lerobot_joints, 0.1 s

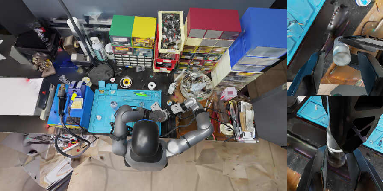R joints -98 -78 115 12 68 -38 81, 213 -136 49, -36 68 -64, 88 47 0, 23. L joints -149 19 -107 -16 110 -30 23, 206 -118 73, 26 -41 -88, 56 -68 48, 44. Camera -30 11 1007, 36 2 -93, 5 -100 0
{"right_j1.pos": -97.8, "right_j2.pos": -77.8, "right_j3.pos": 115.4, "right_j4.pos": 12.2, "right_j5.pos": 67.6, "right_j6.pos": -38.0, "right_j7.pos": 80.9, "right_grip.pos": 28, "left_j1.pos": -148.5, "left_j2.pos": 18.9, "left_j3.pos": -107.0, "left_j4.pos": -15.9, "left_j5.pos": 109.7, "left_j6.pos": -30.2, "left_j7.pos": 23.3, "left_grip.pos": 53}

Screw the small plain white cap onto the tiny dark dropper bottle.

{"right_j1.pos": -97.8, "right_j2.pos": -77.8, "right_j3.pos": 115.4, "right_j4.pos": 12.2, "right_j5.pos": 67.6, "right_j6.pos": -38.0, "right_j7.pos": 80.9, "right_grip.pos": 9, "left_j1.pos": -152.7, "left_j2.pos": 25.4, "left_j3.pos": -109.5, "left_j4.pos": -21.2, "left_j5.pos": 111.6, "left_j6.pos": -25.4, "left_j7.pos": 26.2, "left_grip.pos": 62}
